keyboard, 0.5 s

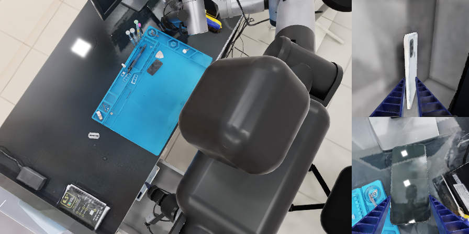R -27 1045 590, -35 82 46, 79 0 61, 73. L -114 1201 -80, -61 71 35, -61 -71 36, 21. Camera 1089, 0 99 17, 100 0 0

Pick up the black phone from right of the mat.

R> d30 r19 s65 q5 x41 L> d6 f11 s3 k1 l2 z10
